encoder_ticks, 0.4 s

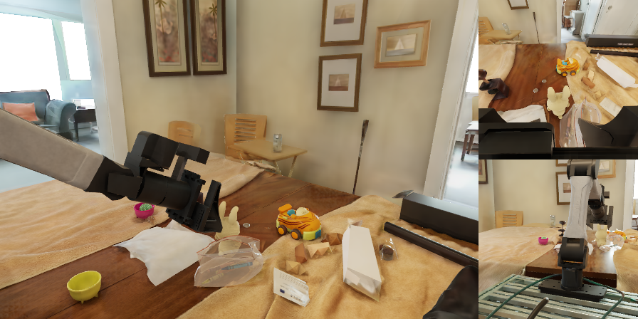R joints 4 112 76 8 1 0, 547 36 112, 88 4 -47, 5 -100 1, 74. Camera 209 -451 427, 64 72 -28, 75 -66 1
2096,3324,2916,2140,2063,2046,74

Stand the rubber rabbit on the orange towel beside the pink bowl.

2151,3413,3086,1973,2196,1966,74
